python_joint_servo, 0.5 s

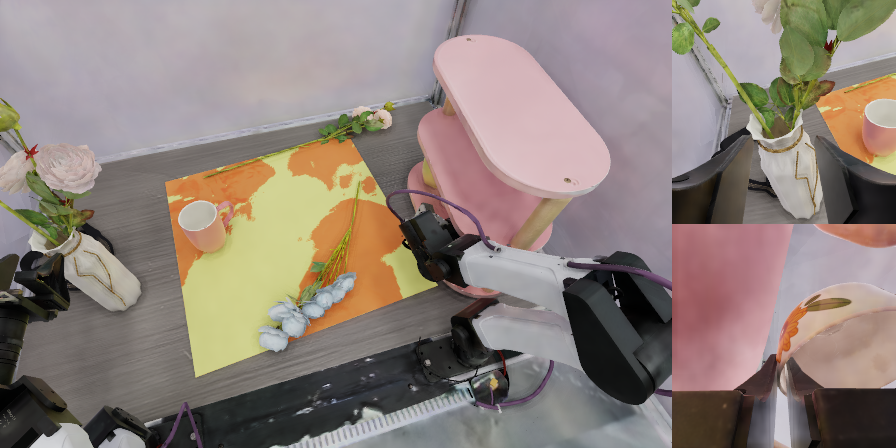R joints 16 60 16 -19 62 -29, 178 -417 78, 45 -79 -42, 20 -38 91, 6. L joints 39 20 25 4 47 5, 238 343 285, 99 -14 10, -11 -97 -20, 49. Camera -124 -3 736, 55 -15 -82, -28 -96 0
right.servo_j([0.277, 1.042, 0.280, -0.336, 1.075, -0.505])
right.gripper.move(0.006)
left.servo_j([0.686, 0.356, 0.445, 0.071, 0.816, 0.084])
left.gripper.move(0.049)

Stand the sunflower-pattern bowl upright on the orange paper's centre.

right.servo_j([0.677, 1.085, 0.485, -0.928, 0.922, -0.022])
right.gripper.move(0.000)
left.gripper.move(0.050)
